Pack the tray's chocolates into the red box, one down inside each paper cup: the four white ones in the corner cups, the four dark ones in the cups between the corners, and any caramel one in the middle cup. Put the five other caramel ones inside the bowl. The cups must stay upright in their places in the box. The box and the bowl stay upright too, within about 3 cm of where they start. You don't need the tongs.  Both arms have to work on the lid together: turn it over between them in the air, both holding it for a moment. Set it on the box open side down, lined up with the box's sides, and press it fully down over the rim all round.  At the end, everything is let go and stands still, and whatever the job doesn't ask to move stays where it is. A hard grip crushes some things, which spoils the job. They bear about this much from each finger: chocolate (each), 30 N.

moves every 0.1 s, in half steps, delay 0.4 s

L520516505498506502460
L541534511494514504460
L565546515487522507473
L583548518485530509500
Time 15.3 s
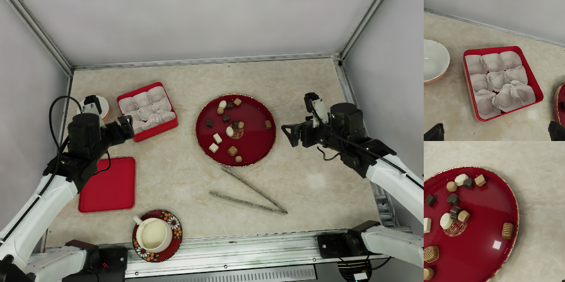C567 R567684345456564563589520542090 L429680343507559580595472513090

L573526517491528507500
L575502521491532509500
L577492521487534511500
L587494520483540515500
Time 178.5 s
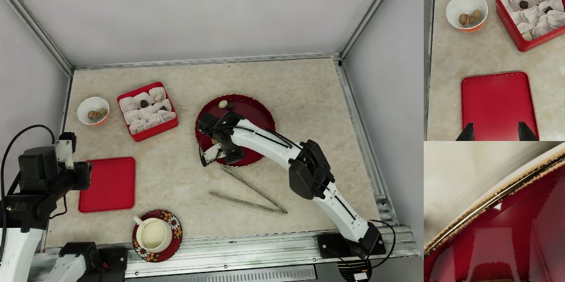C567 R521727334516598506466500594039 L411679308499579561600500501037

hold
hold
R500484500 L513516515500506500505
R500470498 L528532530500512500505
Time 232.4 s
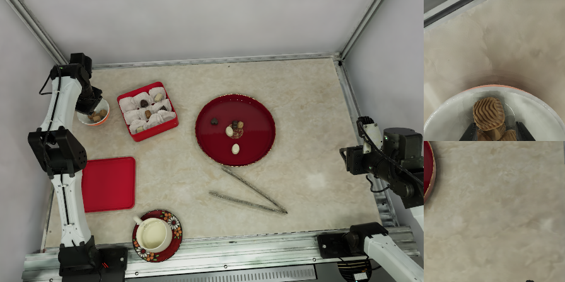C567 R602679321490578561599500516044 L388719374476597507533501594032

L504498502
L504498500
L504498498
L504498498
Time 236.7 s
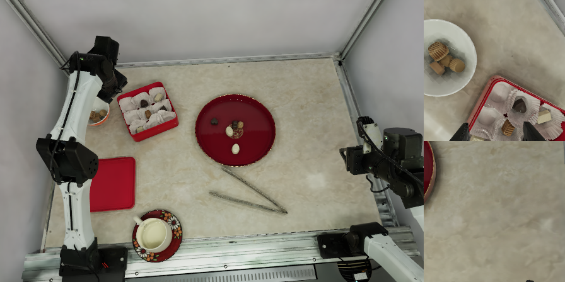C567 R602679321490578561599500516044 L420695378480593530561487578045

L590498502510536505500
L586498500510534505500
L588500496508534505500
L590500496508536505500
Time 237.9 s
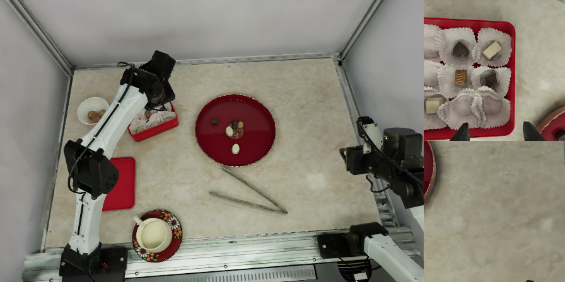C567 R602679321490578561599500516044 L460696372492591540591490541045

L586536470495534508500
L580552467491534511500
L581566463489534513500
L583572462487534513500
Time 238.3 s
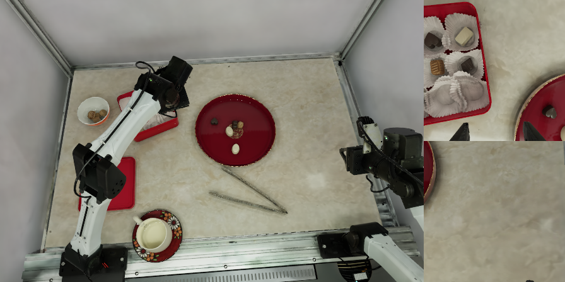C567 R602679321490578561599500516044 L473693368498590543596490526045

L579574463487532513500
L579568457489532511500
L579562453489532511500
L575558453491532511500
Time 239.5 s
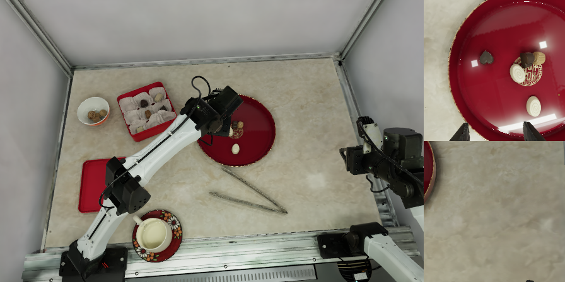C567 R602679321490578561599500516044 L507697347510592539598497483045

L531580480495512508500
L529586482495510508500
L525586482493510510500
L527574482495510508500
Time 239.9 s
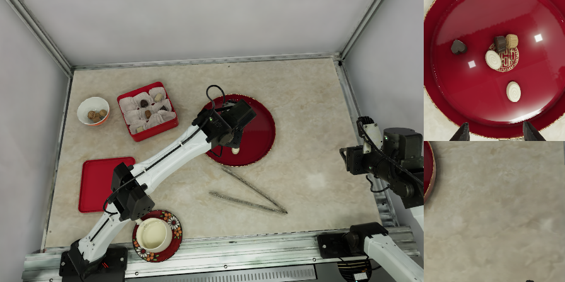C567 R602679321490578561599500516044 L515699339513592538596497473045

L527568486496510506500
L523570488496508506500
L521574487495508508500
L519578487495508508500
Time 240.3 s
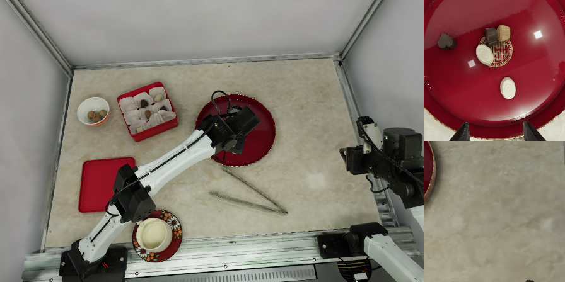C567 R602679321490578561599500516044 L518703337513592537596498471045

L519574487495508508500
L515572489495506508500
L511564493495506508500
L508564497495504508500
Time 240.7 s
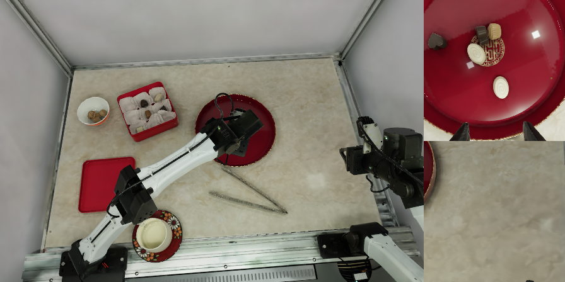C567 R602679321490578561599500516044 L520704336515592537595497469045

L506562496495504508500
L506562496495504508500
L506562494495504510500
L504560494493504510500
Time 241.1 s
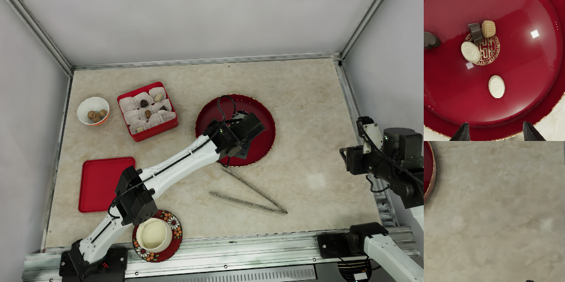C567 R602679321490578561599500516044 L521705335515592537595497468045

L502544494495504508500
L502516498
L502488502
L502482504
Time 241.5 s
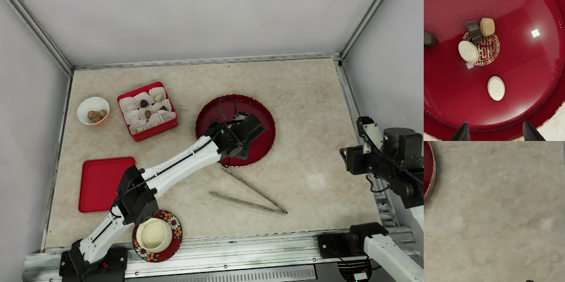C567 R602679321490578561599500516044 L521711335513593535594499467045

L502482502
L502482502
L500482502
L500482502
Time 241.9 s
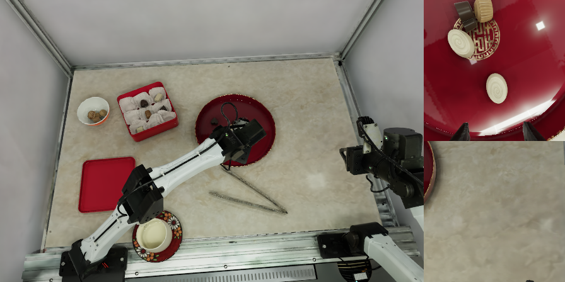C567 R602679321490578561599500516044 L521715334511594534594501466045

L500484502
L500484502
L500484502
L500484502
L500486502
L500488502
L500494500
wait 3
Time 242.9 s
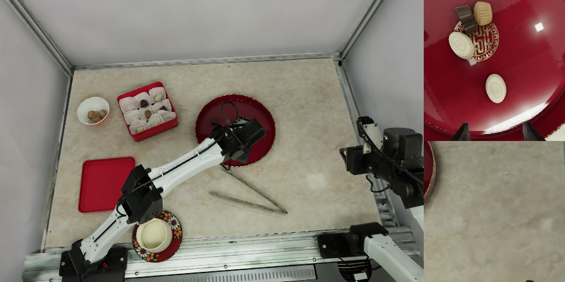C567 R602679321490578561599500516043 L522713334512593534594500466045

L503524510
L505542516
L509550519
L513560519
L511572521
L507580521
L505580520
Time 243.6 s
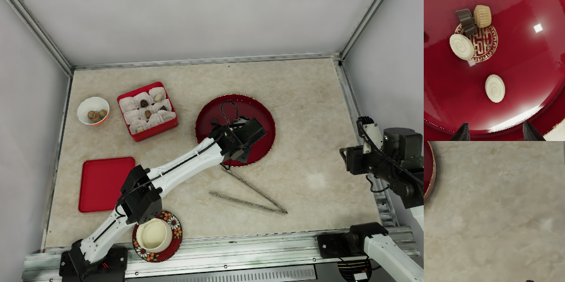C567 R602679321490578561599500516043 L522712335514593535594499466045

L501572520
L501566520
L501558518
L501560518
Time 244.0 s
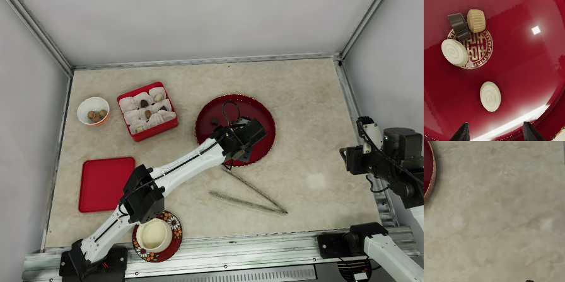C567 R602679321490578561599500516044 L524716336514592535594499465045

L501562516
L499564516
L499560514
L497556512
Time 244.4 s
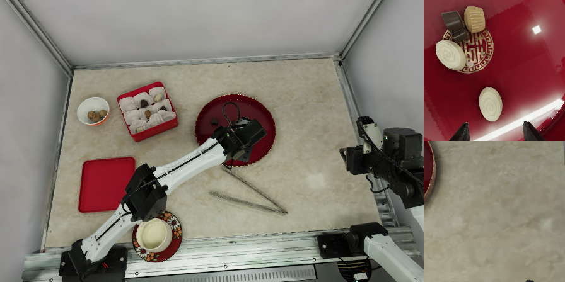C567 R602679321490578561599500516043 L524718337514592535594499465045

L497550512498498504495
L495548510498498504495
L495548510498498504494
L493550510496498506494
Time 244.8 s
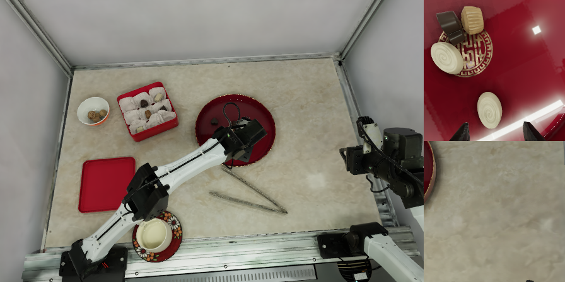C567 R602679321490578561599500516043 L525720338514592535594499465045

L493548508496498506494
L494538504496500506494
L496516500498500502494
L500496498500502500494
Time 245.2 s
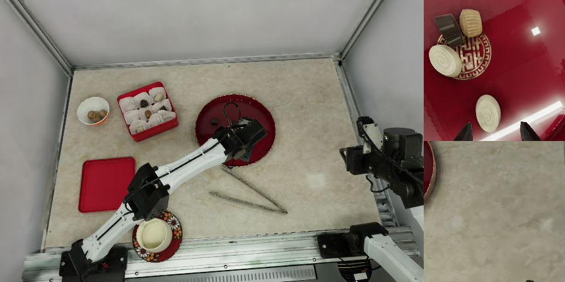C567 R602679321490578561599500516043 L525722339515592536594498465038

L500496498500502500494
L500496498500500500494
L500496498500500500494
L498498498500500500495
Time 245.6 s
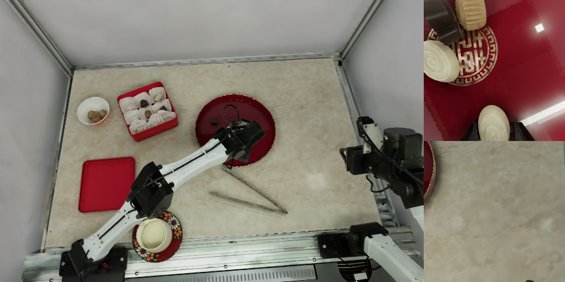C567 R602679321490578561599500516043 L524727339512593534594500466029

L500498498500500500495
L498498498500500500507
hold
hold
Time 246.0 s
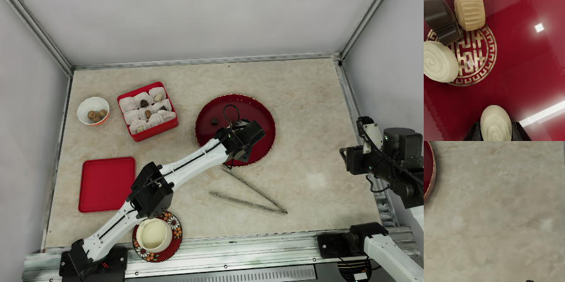C567 R602679321490578561599500516043 L524727339513593534594500466027

hold
hold
hold
hold
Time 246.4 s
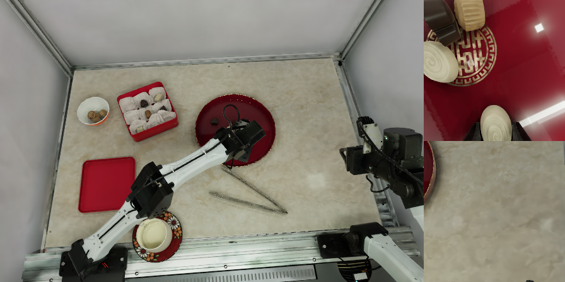C567 R602679321490578561599500516043 L525727339513593534594500466027

hold
hold
hold
hold
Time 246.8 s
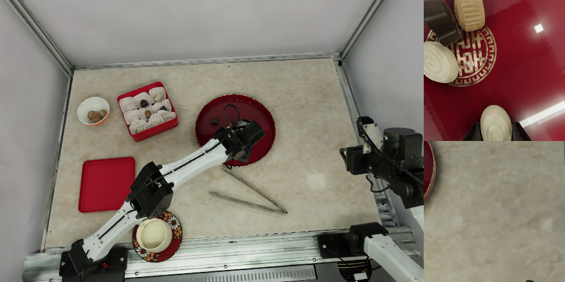C567 R602679321490578561599500516043 L525727339513593535594500466027

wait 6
L498474496502500498500
L496448494504500494500
L488412501507498490500
L487376511511496485500
L471360540509488481500
L448366561505482480500
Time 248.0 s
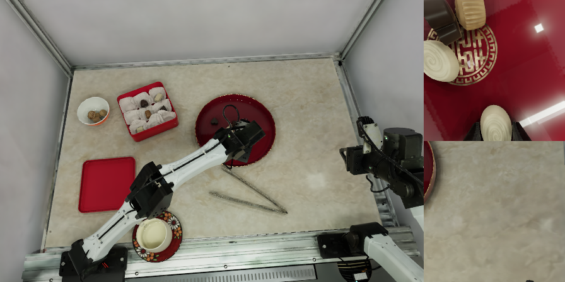C567 R602679321490578561599500516043 L523727338512593534594501466027

L429400569497476482500
L423428571493476481500
L436442558493478479500
L445444548494480476500
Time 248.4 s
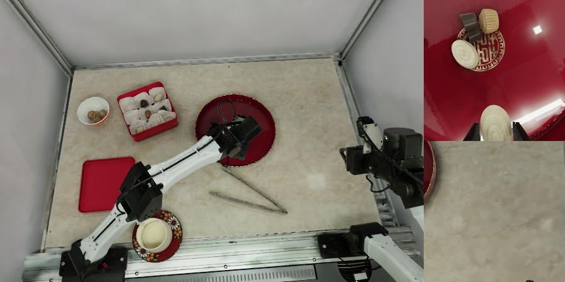C567 R602679321490578561599500516043 L519712339515592535595497468027

L449446545494480474500
L449452543492480473500
L443458546492480473500
L437464546490478473500
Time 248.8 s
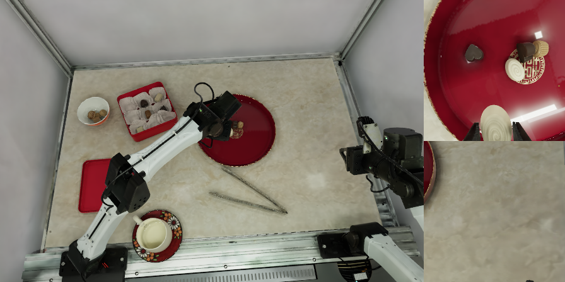C567 R602679321490578561599500516043 L505706350514594532598492481027

L439464542490480475500
L439460540490480475500
L437458538490480473500
L443452536492480473500
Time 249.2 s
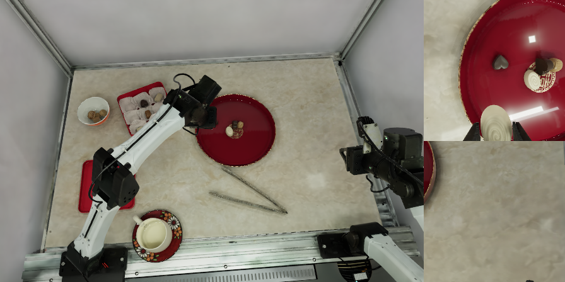C567 R602679321490578561599500516043 L493703356519594528598482492027

L441450538494480474500
L437450540494480476500
L451450537496482478500
L453464535495484482500
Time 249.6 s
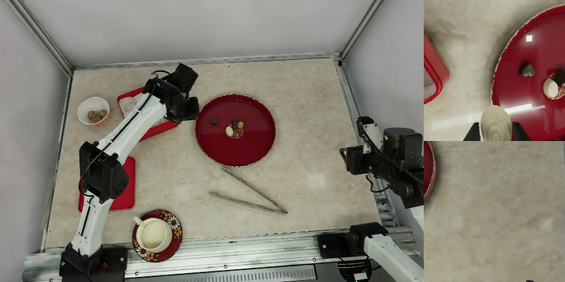C567 R602679321490578561599500516043 L480703361523595521597476506027

L456490529493484485500
L458526521488486493500
L459550519484488497500
L475570518482490501500
